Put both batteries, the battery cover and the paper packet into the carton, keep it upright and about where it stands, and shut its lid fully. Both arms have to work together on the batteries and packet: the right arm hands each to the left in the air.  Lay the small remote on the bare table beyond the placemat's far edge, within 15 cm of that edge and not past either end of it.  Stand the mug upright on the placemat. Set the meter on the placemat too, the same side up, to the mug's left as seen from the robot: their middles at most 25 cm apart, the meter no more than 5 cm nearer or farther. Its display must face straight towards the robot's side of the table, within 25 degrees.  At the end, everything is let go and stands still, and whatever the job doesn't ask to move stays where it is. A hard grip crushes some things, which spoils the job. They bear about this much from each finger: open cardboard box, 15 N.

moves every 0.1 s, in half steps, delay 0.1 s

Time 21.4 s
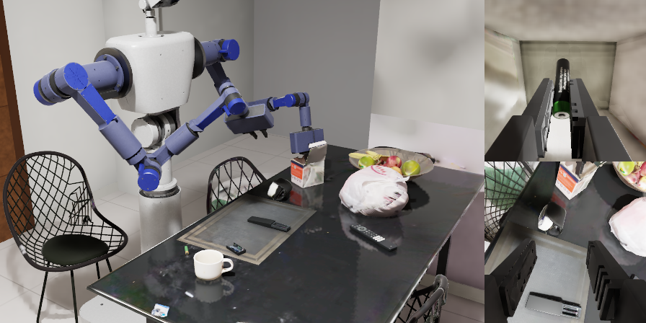C520 R518645717539571559592474470031e427654662 L572706793510598482413500451009e504661862

L497506499
hold
hold
hold
L500500500500500500515
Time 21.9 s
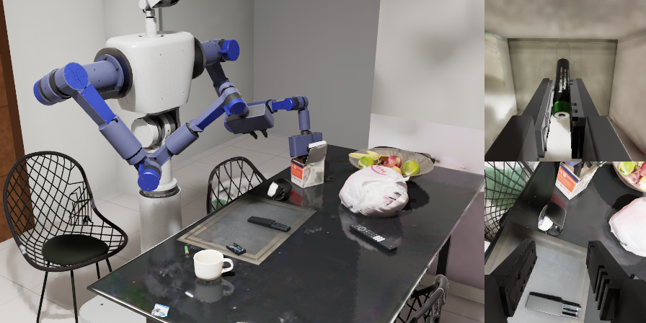C520 R518645717539571559592474470031e427654662 L571708793510598482413500451009e502662862

L500500500500500500515
L500500500500500500508
hold
hold
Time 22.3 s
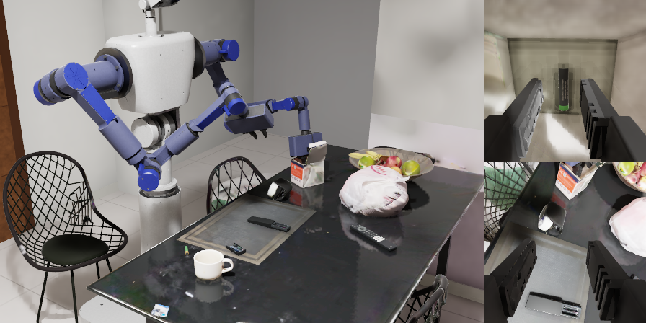C520 R518645717539571559592474470031e427654662 L571708793510598482413500451023e502662862

hold
L493454512
L487408523
L488398525500500500506
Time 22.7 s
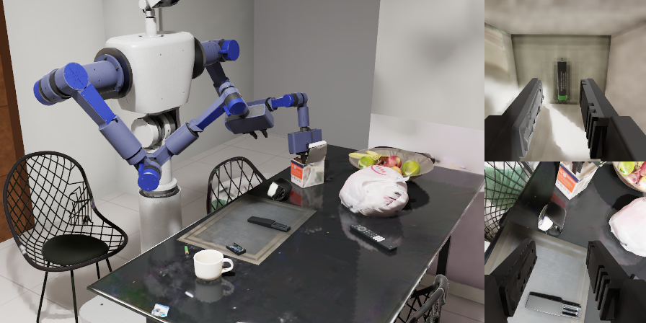C520 R518645717539571559592474470031e427654662 L570702795510598482413500451023e503661863

L489400522500500500506
L489400522
L489400522
L490400521
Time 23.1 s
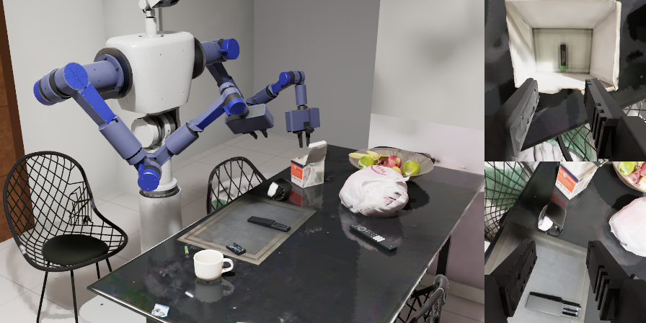C520 R518645717539571559592474470031e427654662 L567680800509598482413499451028e511657865

L490400521
L496444512e533464523
L501486502e508476526
hold
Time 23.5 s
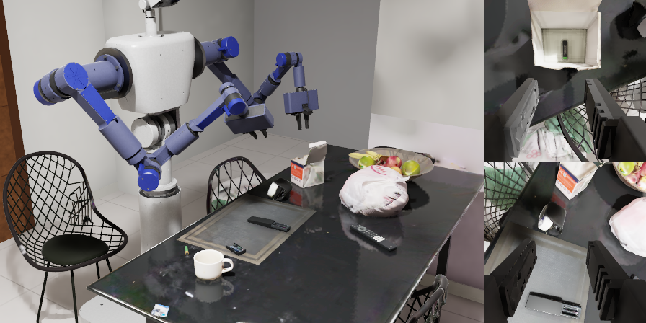C520 R518645717539571559592474470031e427654662 L566664804510598482413500451028e519651867

hold
hold
R498508497496498498500e498502489
R485536489486494497500e494510456
R468572474473486496500e489516413
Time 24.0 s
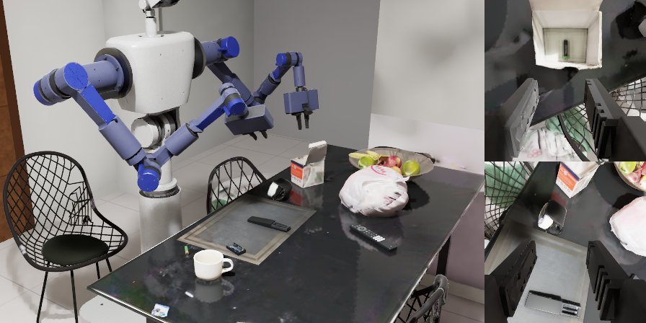C520 R517648716539572558592473472031e427654658 L566664804511598482413500451028e519651868

R451608449462480497500e481514373
R432640418455478502500e471504341
R411660384451476507500e460488321
R391670347451478514500e448466310
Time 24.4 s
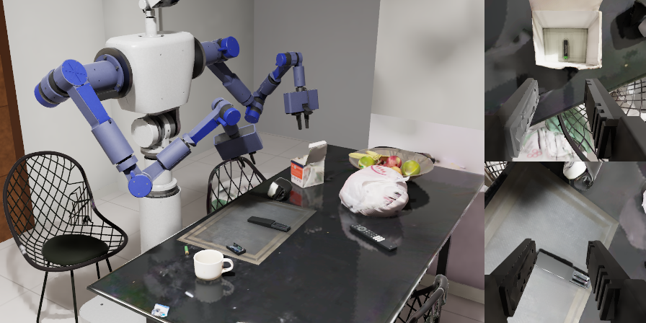C520 R507668707533584543594467491031e423656636 L566664804511598482413500451028e519651868

R375668317454484522500e437448315
R363646300458488527500e430432330
R359616301464494529500e426424357
R368586321472500526500e428428384
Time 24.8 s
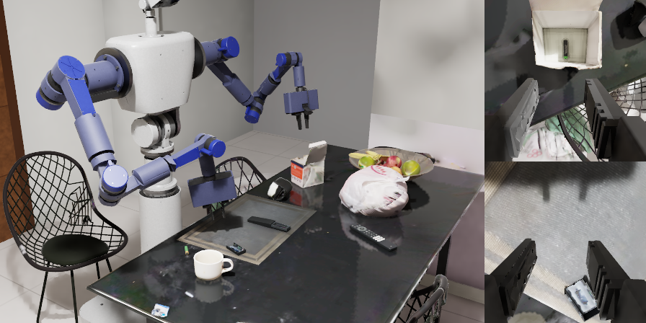C520 R476706665512598513598486515031e409645595 L566664804511598482413500451028e519651868

R392556363480502521500e439440418
R436528420489504512500e463464453
R477508470e486486483
R497500495
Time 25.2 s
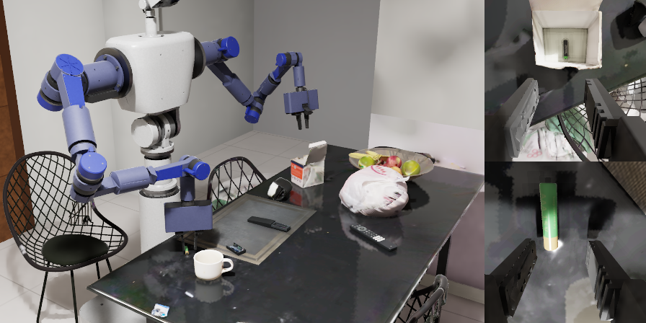C520 R457716641499600500599501515031e398634579 L566664804511598482413500451028e519651868

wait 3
R497504502
R496506501
R496506501
R494506502
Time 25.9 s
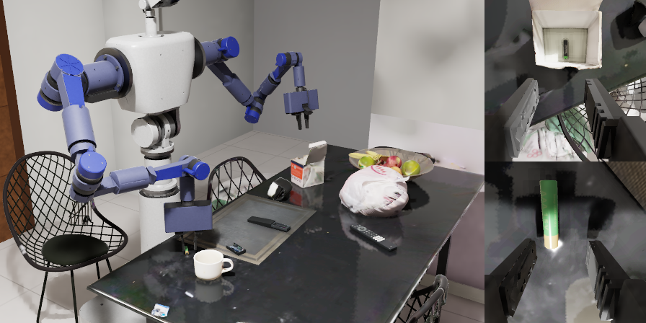C520 R457716641500600500599500515031e398634578 L566664804511598482413500451028e519651868

R494506502
R496508501
R497508502
R498506501
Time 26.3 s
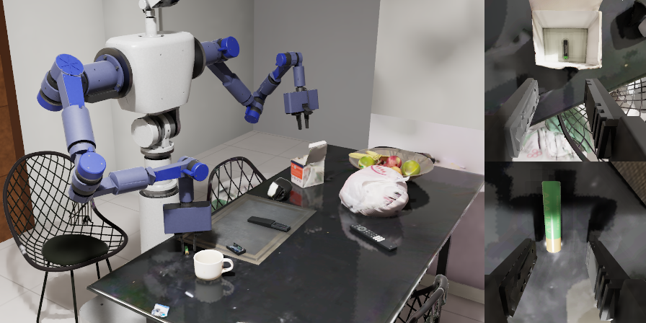C520 R457718641500600500599500515031e398634578 L566664804511598482413500451028e519651868

R498508501
R498508501
R500508500
R500508500
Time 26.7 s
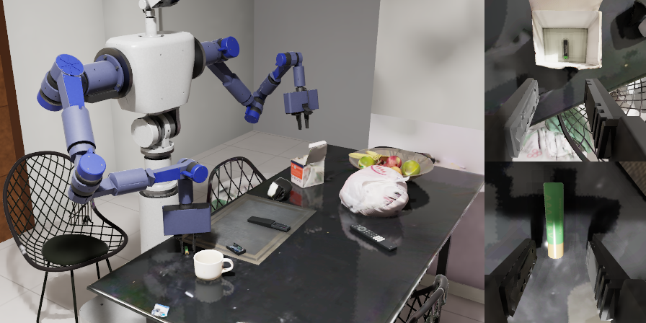C520 R456719641500600500599500515031e397635579 L566664804510598482413500451028e519651868

R500508500
R500508500
R498510501
R500510500
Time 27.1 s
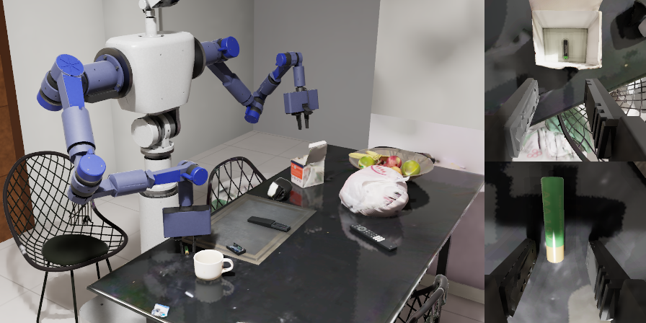C520 R456721641500600500599500515031e397635579 L566664804510598482413500451028e519651868

R501508502
R500500500
R500500500
R498502501
R500498500
R500498500
R498498501
hold
R500498500
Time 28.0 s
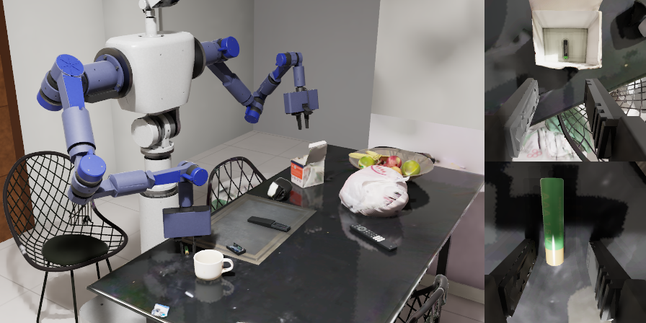C520 R456721641500600499599500515032e397636579 L566664804510598482413500451028e519651868

hold
R500500500500500500468
R500500500500500500468
R500500500500500500482
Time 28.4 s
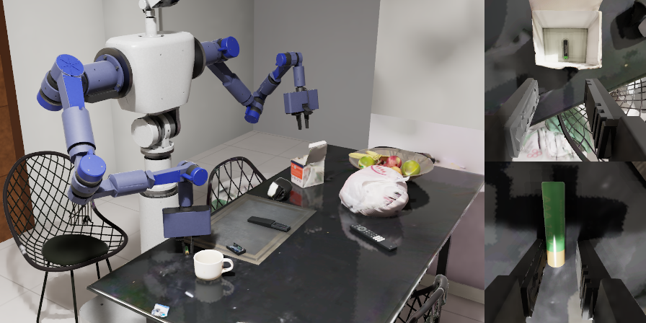C520 R456721641500600500599500515013e397636579 L566664804510598482413500451028e519651868

R500500500500500500492
R500500500500500500492
R500500500500500500492
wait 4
R500452500
R500404500
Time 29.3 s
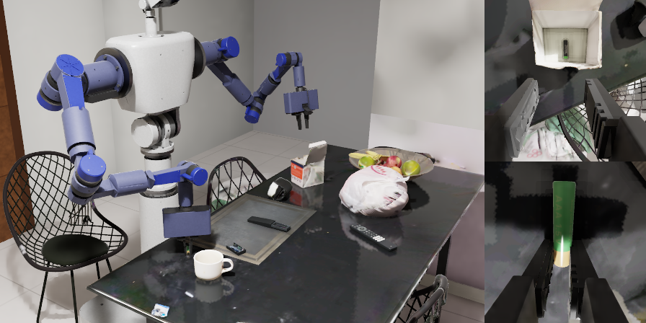C520 R455719642499600500599501515009e397635579 L566664804510598482413500451028e519651868

R503438498
R502486499
hold
hold
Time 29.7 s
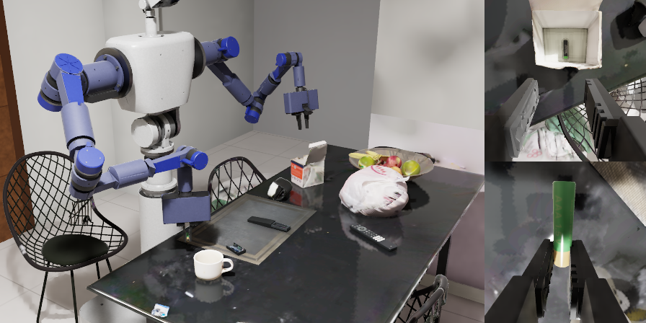C520 R456709641500600500599500515009e399631576 L566664804510598482413500451028e519651868

L498500494e501502497
L494502473494496502500e504506488
L489502445487492506500e507512476
L481502419482490512500e517518462
L473498397477488516500e521520449
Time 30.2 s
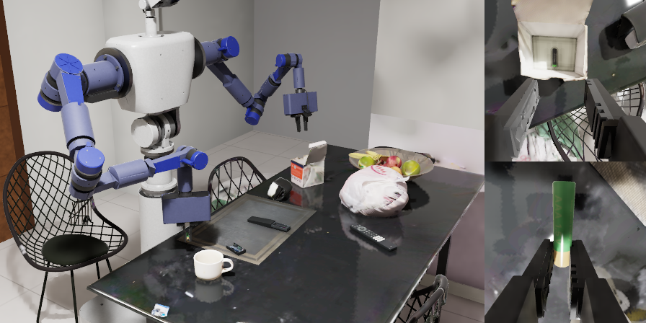C520 R456709641500600500599500515009e399631576 L563665796507597477416493447028e520652864

L465492381476488519500e524522440
L456484368477488523500e529520429
L447474362475486527500e530518424
L438466360476488529500e528516420
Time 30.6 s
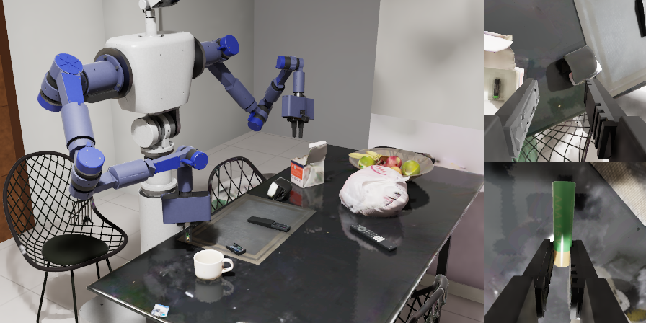C520 R456709641500600500599500515009e399631576 L554663769495591460425470441028e526657851

L429460364480490531500e530510416
L424452371483492531500e530504416
L420448383487494531500e528500418
L420448397490496531500e525496420
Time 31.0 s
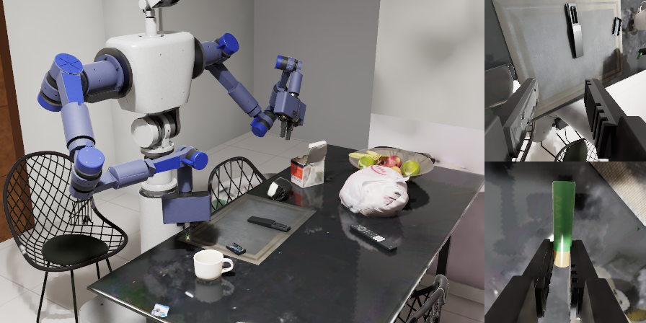C520 R456709641500600500599500515009e399631576 L538654740478582446442445440028e532659833

L423450412492496527500e522494429
L430454429497498524500e518492437
L441462446498500518500e515490448
L455472463499500513500e511492463
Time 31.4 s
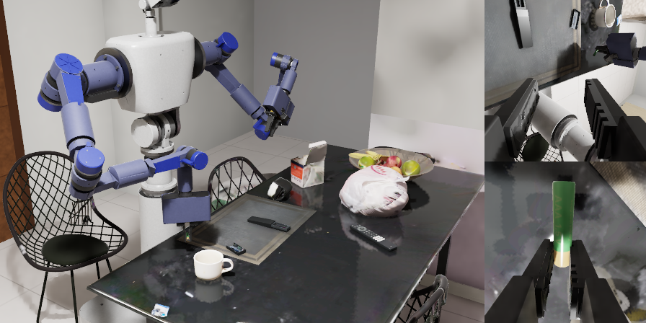C520 R456709641500600500599500515009e399631576 L524645724465574443455433441028e536658820

L475484481500502507500e504496478
L492494491e502498492
hold
hold
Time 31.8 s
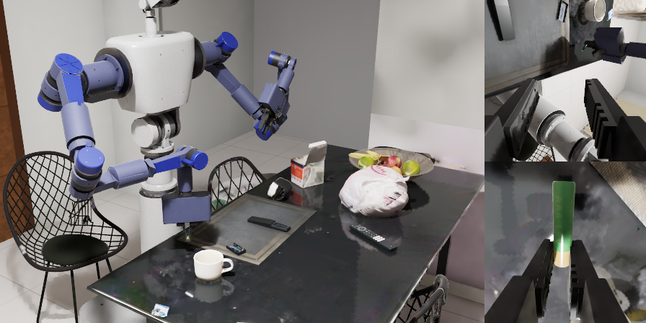C520 R456709641500600500599500515009e399631577 L518641719460571442459430441028e537657814

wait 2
R535486527508504494492e518500509
R627444600529518478492e565496531
R715376687553530464492e617484561
R641408629535516476492e580488542
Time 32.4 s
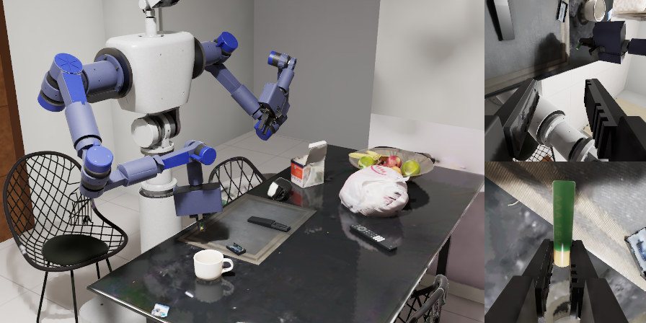C520 R474701657511598515599488504009e407630581 L518641719460571442459430442028e537657814

R640372649542518476492e585478553
R692288727570530471492e619462586
R615352647545514481492e576474557
R573376610536508490492e554476548
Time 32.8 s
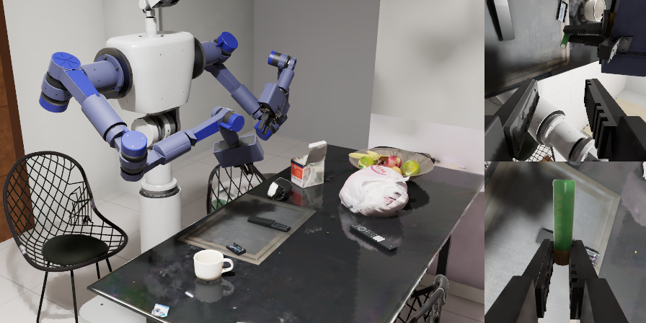C520 R509668694534582547594472479009e428625595 L518641719460571442459430442028e537657814

R569376608536510492492e553476549
R530432557517502493492e527486525
R504490509
hold
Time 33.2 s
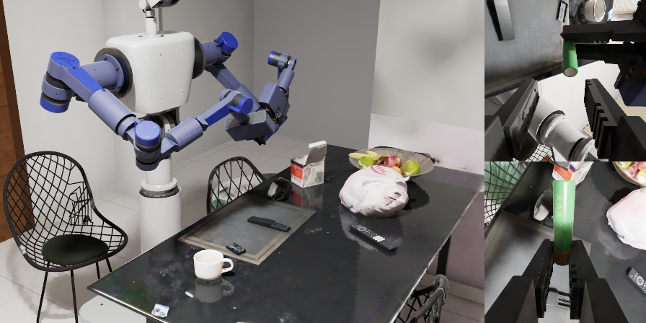C520 R519649709540570559591473470009e436621602 L518641719460571442459430442028e537657814

hold
hold
R502490513
R504482527
R504480531
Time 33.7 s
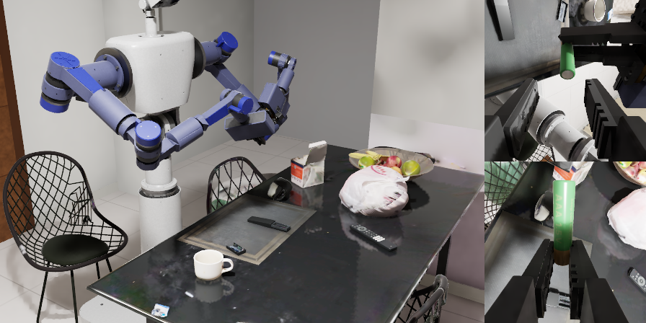C520 R519649711540570559591473470009e437621603 L518641719460571442459430442028e537657814

R507480532
R504490519
R501498504
hold
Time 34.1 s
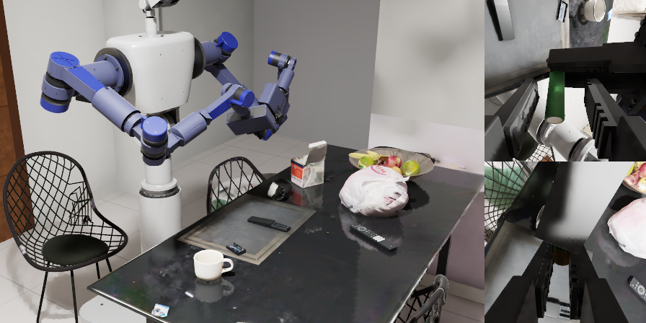C520 R519646717540570559592473470009e440619607 L518641719460571442459430442028e537657814

hold
L500500500500500500471
L500500500500500500471
L500500500500500500485
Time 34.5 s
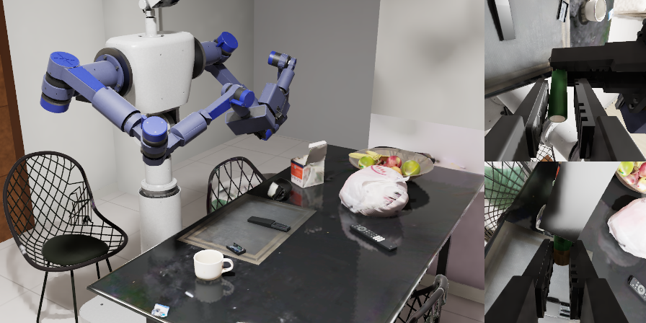C520 R519646717540570559592473470009e440619607 L518641719460572443459430441015e537657814

L500498500498498501491
L500498500498500501491
L499500498500500500491
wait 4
R500500500501500502540
R500500500501500502540
R500500500500500500540
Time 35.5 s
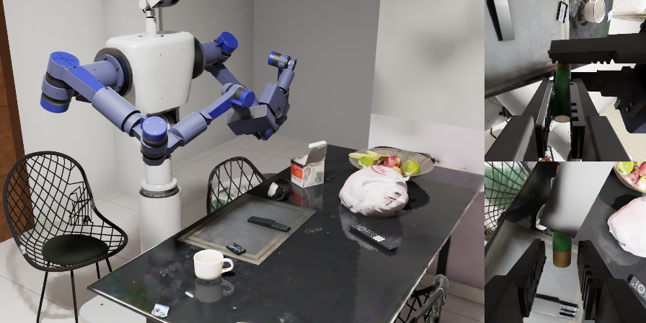C520 R519646716540570559592474470028e440619607 L518641719460571442460430441009e537657814

R500500500500500500527
R500500500500500500510
hold
hold
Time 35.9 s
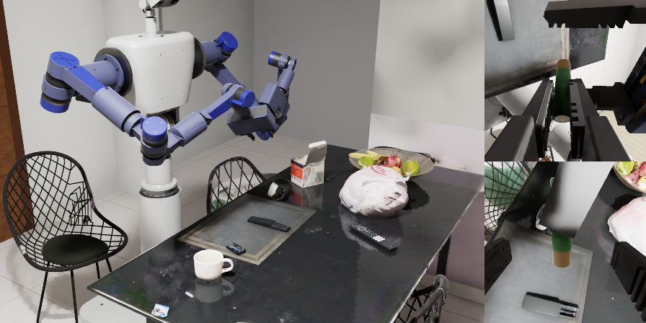C520 R519646716540570559592474470063e440619607 L518641719460571442460430441009e537657814

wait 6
L506506505e498500508
L524520520501500494491e497502531
L544538543502498489491e494502562
L563554564505496482491e489500590
